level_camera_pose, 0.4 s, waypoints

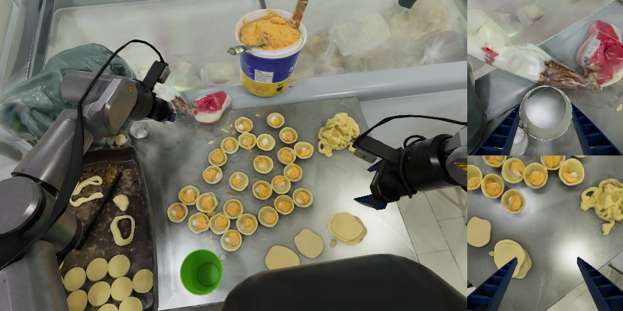R 312 642 218, -22 97 14, 53 0 85, 83. L -199 690 448, 18 88 44, 93 0 -38, 66. Camera 755, 0 91 41, 100 0 0
R578661304478597514553500585083 L450673362518588544593500462066

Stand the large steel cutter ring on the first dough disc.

R578661304478597514553500585084 L474672333529588537579500438060
